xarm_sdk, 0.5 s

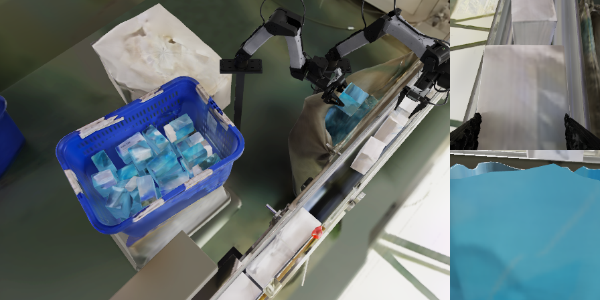R 283 221 42, 66 75 -10, 75 -66 3, 67. L 436 372 169, 60 -51 -62, -64 -77 1, 55. Camera 1169 -313 1303, -46 1 -89, 1 100 0
right.set_servo_cartesian([283.1, 221.5, 42.1, 163.6, -83.9, 65.0])
right.set_gripper_position(606)
left.set_servo_cartesian([436.0, 372.3, 169.3, 178.8, -51.6, -38.6])
left.set_gripper_position(493)

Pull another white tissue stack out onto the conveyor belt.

right.set_servo_cartesian([298.8, 240.3, 54.2, 163.7, -88.8, 61.4])
right.set_gripper_position(238)
left.set_servo_cartesian([439.7, 370.8, 145.6, 179.9, -45.2, -39.5])
left.set_gripper_position(121)
